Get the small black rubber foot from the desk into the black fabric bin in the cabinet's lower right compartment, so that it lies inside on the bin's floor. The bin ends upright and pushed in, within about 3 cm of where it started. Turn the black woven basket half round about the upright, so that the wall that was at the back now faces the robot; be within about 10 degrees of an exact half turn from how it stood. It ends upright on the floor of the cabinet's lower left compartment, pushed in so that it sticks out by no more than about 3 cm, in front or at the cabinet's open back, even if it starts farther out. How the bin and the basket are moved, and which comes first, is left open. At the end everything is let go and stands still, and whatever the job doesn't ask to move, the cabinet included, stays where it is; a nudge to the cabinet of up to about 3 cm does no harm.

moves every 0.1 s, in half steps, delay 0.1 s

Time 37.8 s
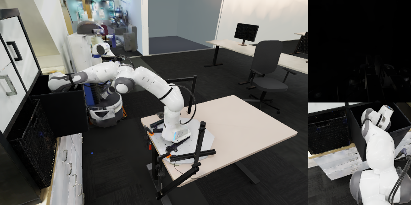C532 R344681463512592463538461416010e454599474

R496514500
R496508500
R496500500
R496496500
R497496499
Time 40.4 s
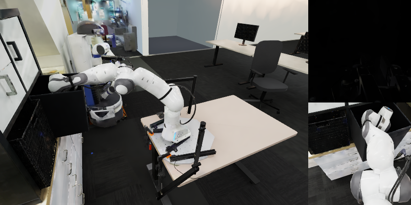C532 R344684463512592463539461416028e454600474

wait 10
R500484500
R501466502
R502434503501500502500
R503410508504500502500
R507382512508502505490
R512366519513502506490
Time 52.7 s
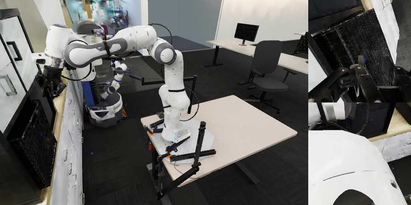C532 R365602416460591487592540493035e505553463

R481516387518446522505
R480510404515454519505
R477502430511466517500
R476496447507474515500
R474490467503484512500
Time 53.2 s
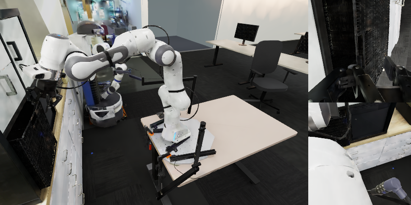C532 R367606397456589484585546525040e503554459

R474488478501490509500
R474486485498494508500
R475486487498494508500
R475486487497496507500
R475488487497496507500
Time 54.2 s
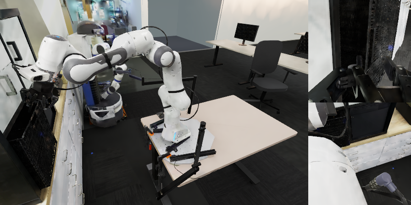C532 R363605393453587483581550532040e502555457

hold
hold
R505498497
R505500497
R503500498
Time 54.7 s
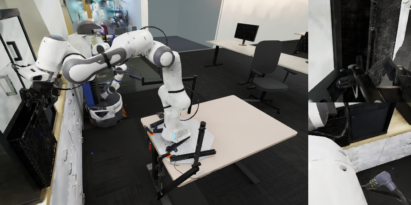C532 R363605394453586483581550531040e501556457

hold
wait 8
R497514499
R492530498
R486540497
R482548495
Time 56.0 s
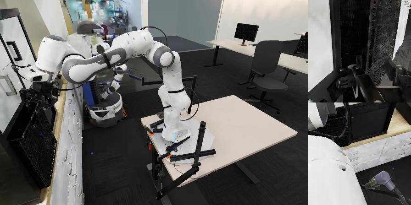C532 R363606393453587483581550531040e501556457

R479550492
R477548493
R487536499502500492500
R499526503505500485500
R507514507508500479500
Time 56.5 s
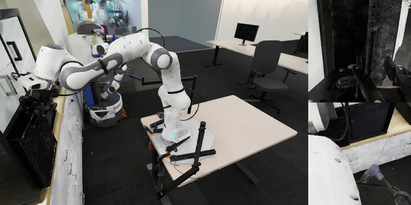C532 R361614392455588483582548532040e497558455

R511506510509500473500
R514506510511500469500
R515510512514500465500
R517516513514502465500
R517520513514502465500
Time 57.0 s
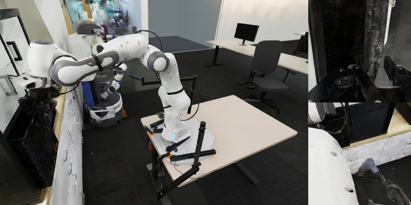C532 R364614393469594488588534534040e493560452

R524532516514502465500
R531544519514502465500
R532558520513502468491
R532568520511502469491
R527566521509502473486
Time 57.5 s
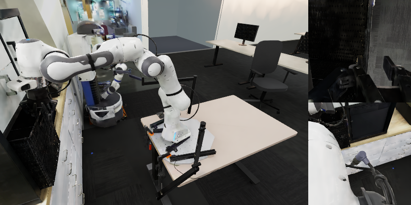C532 R368618394484599494592517536034e487565449

R523560518508502476494
R516540518505502482471
R511524514504502488476
R507512512502502492479
R507504512502502492488
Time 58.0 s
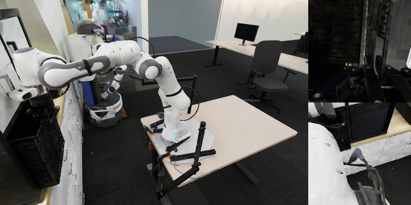C532 R371626395493600498593508536010e484568447

R505502511500502493493
R505504511500502493493
R504504510501502494493
R503504508
R502504506
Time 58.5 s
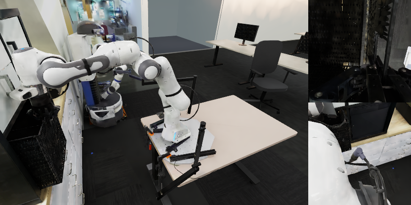C532 R371625396495600498593506537007e483568448

R502506506
R502506506
R502506506
R500506504
R500506504
R500506504
R500506504
R500506504
R500506504
R500506504
R516502511
R530496517
R551494525501502502494
R571490533
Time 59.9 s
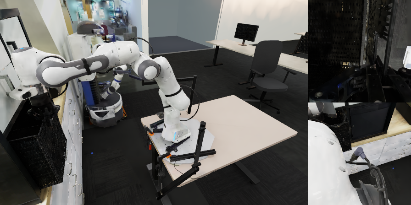C532 R372625396496600498593505537007e484567448

R606490544
R630490553
R665490563
R690490572500500507493
R708488579499500510494
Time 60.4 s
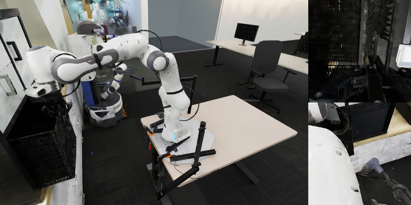C532 R387625404500600499593501536007e497559455

R715488582498500511494
R716488584497500514494
R710486582496500517494
R690480569496502517494
R673474556495506518493
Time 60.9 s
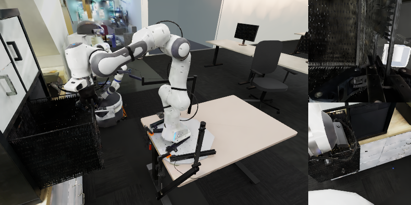C532 R422625417503600500594497535007e525549472

R653450524496518519494
R637424496496530519494
R623382463493544526493
R622348442490554530493
R632330436489558528493
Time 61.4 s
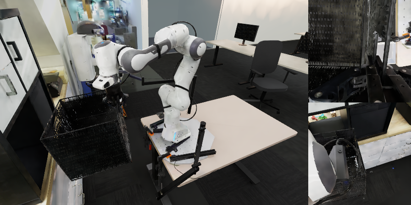C532 R453622421506600505598493519007e548552484

R640322437488558526493
R640318445490548525493
R637316451489540524493
R628316459491526523493
R624316464489516521493
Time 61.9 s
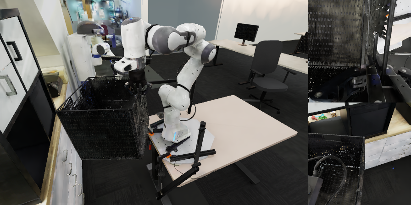C532 R483599412503600506599497489007e562558488

R619314472488504519493
R619312475488494519493
R618310480487482517493
R620306484486474519493
R620308484486468516493
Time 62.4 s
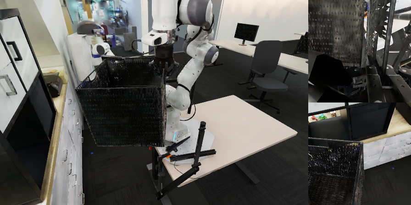C532 R510574409502600506600499491007e566559489

R620310484485464514493
R619326482484460512493
R620340481484456512493
R626362479485452510493
R634378479484448508493
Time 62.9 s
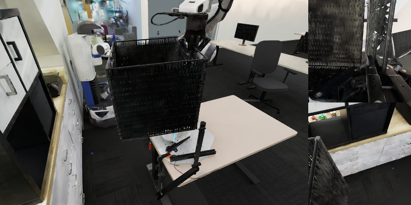C532 R538550411498600506598500517007e560556486

R648402480483442506493
R661420481481436503493
R673448485479430501493
R682470489478426499493
R686486491477424498493
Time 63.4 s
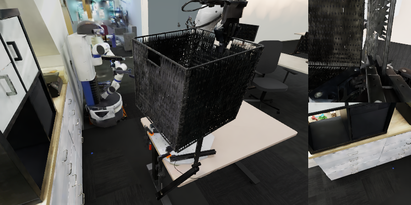C532 R569542411496600507583500555007e555553480

R691496488476422496493
R695504486475424494493
R695508486476428492493
R690516494477440491493
R685522501477450491493
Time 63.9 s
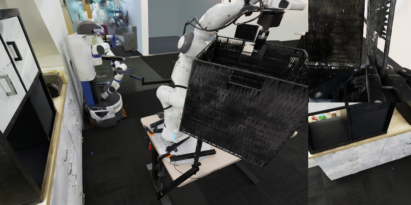C532 R605550415494600506548498587007e558554478

R675528508476466489493
R669534509475478490493
R667544513475494490493
R667558517474504493493
R670574523475514494493
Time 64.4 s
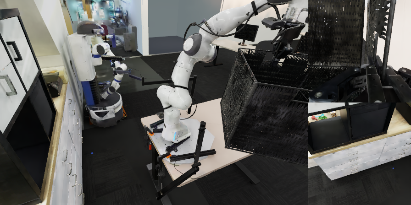C532 R636562424496600506527496596007e564557478

R674584528475520497493
R670590532475526497493
R664590536473530495493
R653588543472534497493
R644584551472534494493
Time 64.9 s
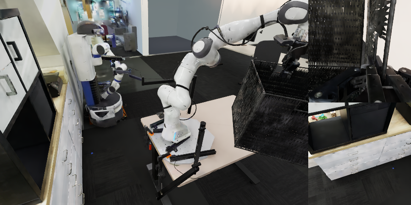C532 R663582438495600506535496593007e576565484

R632584566473538495493
R625582577474540493493
R613582592475546494493
R603580607475548494493
R589578621475552494493
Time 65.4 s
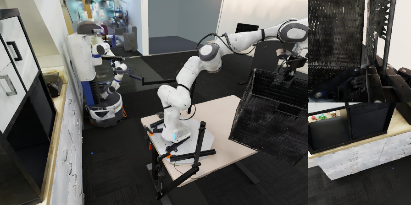C532 R684603457493600506554499584007e585575492

R579578630475554494493
R573578634477554493493
R569580636479556492493
R567580635479556492493
R565580634480556491493
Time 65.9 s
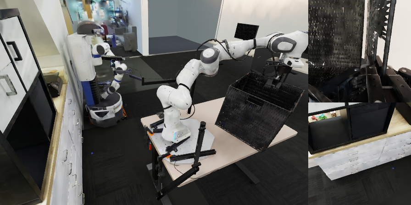C532 R696624487491600504577504564007e589585503

R561574615481550493493
R557568601481544493493
R546564566483534492493
R540562536485526491493
R530568507487516491493
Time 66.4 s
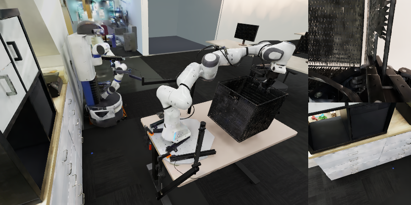C532 R703643511491600503590507542007e592595511

R522572493487510491493
R515560486490508492493
R508546486490506492493
R504516488493504493493
R502492489493502493493
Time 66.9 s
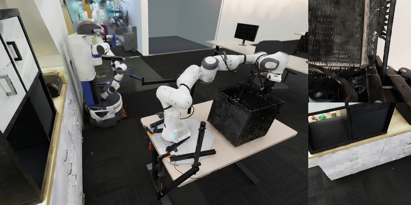C532 R706660513491600500592508537007e593602515

R504474488495502492493
R504468488495502492493
R506468487495502492493
R504466488495502492493
R502468489496500493493
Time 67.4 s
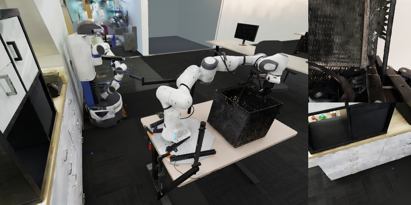C532 R706661513492600500593507537007e592602516

R499474491
R496484493
R497496495
R498504494
R500506493
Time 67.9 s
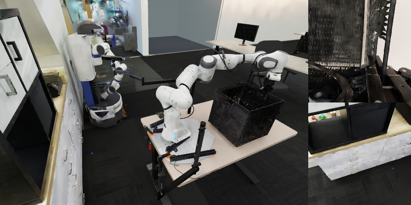C532 R706657512495600500593505536007e591601517

R501506494
R502504496
R503504501
R503504501
R504504502
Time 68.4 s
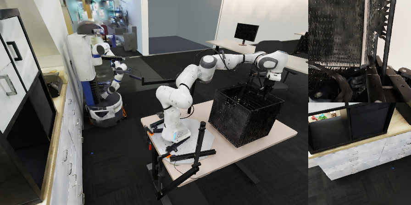C532 R706657511495600499593506536007e591601517

R504504502
R503504501
hold
hold
hold
hold
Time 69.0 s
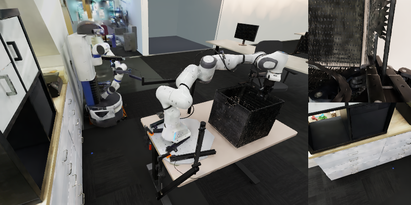C532 R706658511495600498593506537007e591601518

hold
R503508501
R503518501
R503532501501502497493
R502542499
R499542498502502496493
R496540500
R492528503505502497537
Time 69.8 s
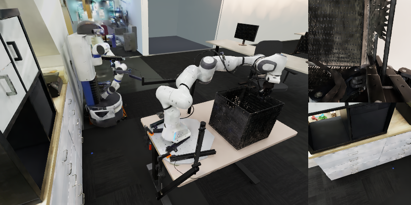C532 R707662511496600497593505537007e591603519

R491526508505502497537
R492524510505502497536
R494524509505500497527
R496526505506502498519
R497526502506502498510
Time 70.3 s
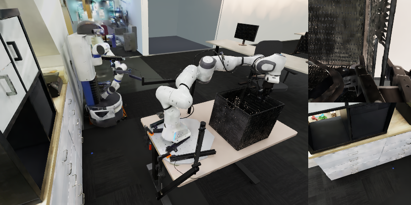C532 R706662511496600496593505537038e590603520

R498524501506502498500
R501522502
R501516502
R504512502
R504508502
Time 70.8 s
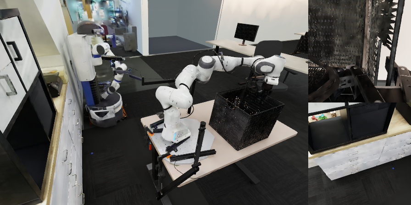C532 R706664511497600499593503536044e589603521

R504504502
hold
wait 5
R503480501
R503462501
R502422499
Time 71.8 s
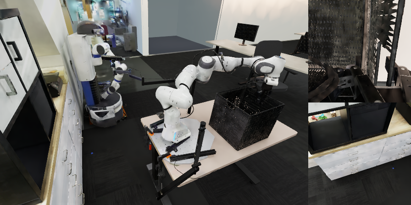C532 R706665512497600499593503537044e589602521

R500386496
R486364490
R476354484499504506500
R438380468499506506500
R405410458497506507500
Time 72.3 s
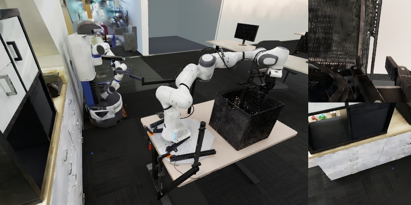C532 R707648512500600500592500539044e588598519

R358442443497506507500
R319466434500504507500
R291482431503502508500
R280494426505502504500
R280510421506502501500
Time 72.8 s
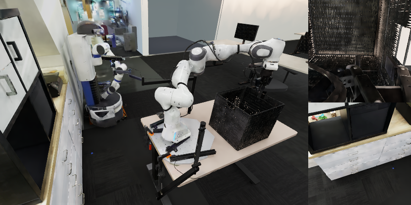C532 R687635503499600497593502537044e572588527

R281522419507502500500
R284534416506500498500
R288540416
R310542424503500498500
R330540430
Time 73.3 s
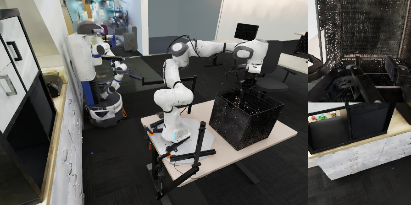C532 R652635490501600501593498537044e544583537

R367534442496502498500
R394530451
R425524464493502500500
R450520473494500502500
R463516479495500503500
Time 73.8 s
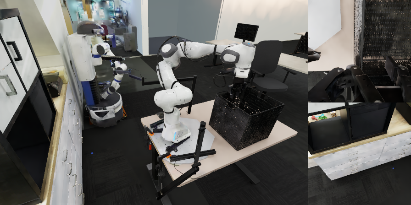C532 R635638484505600503593495536044e529585540

R470512483
R473512484
R474510485
R475510487
R481506493
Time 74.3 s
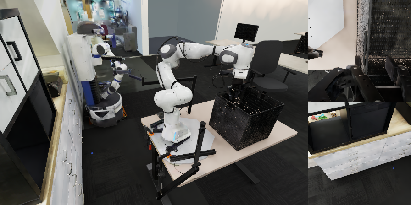C532 R633639482504600502593496536044e528586541

R489504498
R496500500
hold
hold
hold
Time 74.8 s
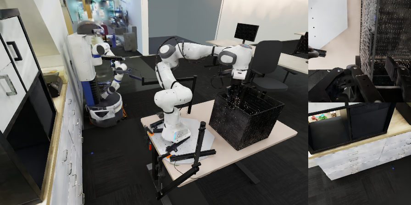C532 R631640482503600501593497536044e526587541

hold
R507512503
R510526505499500503500
R515552509
R520574513499498503500
R520590513
R517596513
R513596509
R511594507
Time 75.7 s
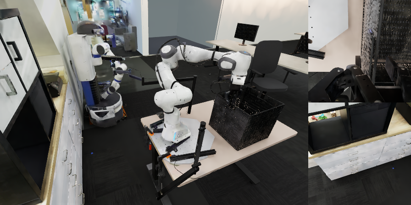C532 R632652482500600499593500537044e527588543

R510578505
R510564508
R510542508503500498460
R513526509505500497460
R514516510505500497460
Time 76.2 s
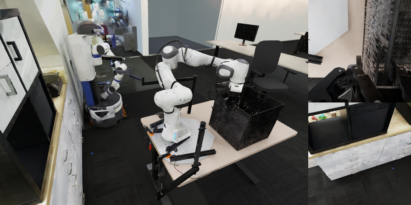C532 R631663482500600498593501537037e528590544

R514512510505500497468
R514512510505500497477
R513512509505500497486
R507512507504500500493
R507512507504500500493
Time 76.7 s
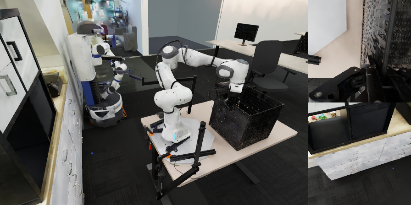C532 R632663482501600499593500537007e528590544

R507512507504500500493
R507512507
R507512507
R507512507
R507512507
R507512507
R507512507
R507512507
R507512507
R507512507
R507512507
R507512507
R507512507
R507494507
R507476507505500497493
R508444505
R509414504505502497493
R510364501505502497493
R512320497
R512292490504506495493
R519274481505512492493
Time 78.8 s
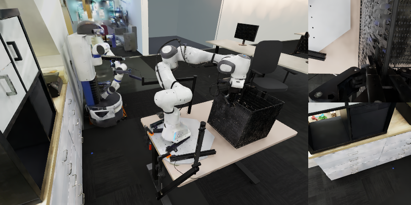C532 R630652481499600498592502538007e528588542

R508272457506528491493
R494276435505538492493
R477286408505552492493
R465294392503558493493
R458298385503564493493
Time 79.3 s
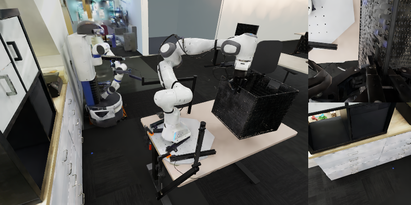C532 R626622472500600499597500524007e531581538

R452300383501564494493
R448302388501566494493
R445302390500568493493
R439308396500570493493
R434312402498572494493
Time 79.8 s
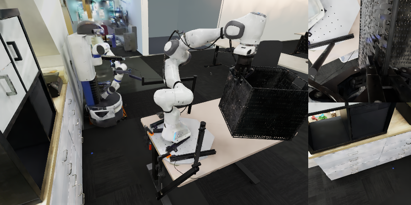C532 R615596452500600500599500486007e540574530

R426322409498576494493
R418328415497580495493
R410338422494584494493
R403344429492588495493
R396352436492590495493
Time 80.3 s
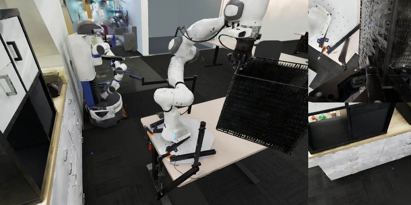C532 R600575437500600501583501444007e548567520

R390358442491592496493
R386364447491594496493
R383366446490596499493
R381368447490596499493
R380368445488596500493
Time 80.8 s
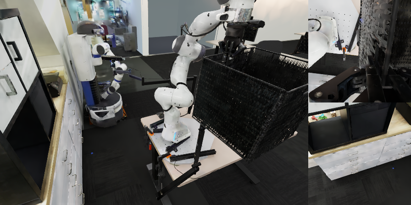C532 R581560429500600502542502409007e554563510

R378370445488596500493
R375372444489596502493
R370382445489596502493
R366390445488596503493
R360408447488594503493
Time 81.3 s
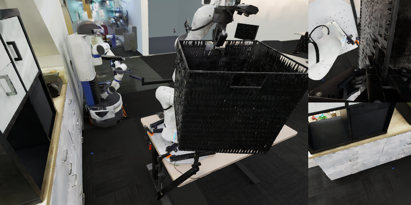C532 R561546421500600503487503401007e556557496

R355422447487592506493
R345446449488594507493
R338464449488598507493
R328490448489600509493
R320508443488600510493
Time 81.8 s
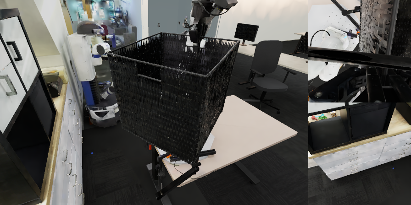C532 R537542412502600504438504422007e553553484

R316530441489598512493
R314544442489598512493
R316556453491594513493
R319562461492588514493
R328570479494574516493
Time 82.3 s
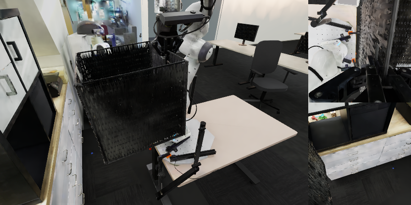C532 R506554401504600503406504467007e552552477

R338574494494560516493
R353580510494542516493
R364582524494528516493
R372588541495514518493
R377594556495502518493
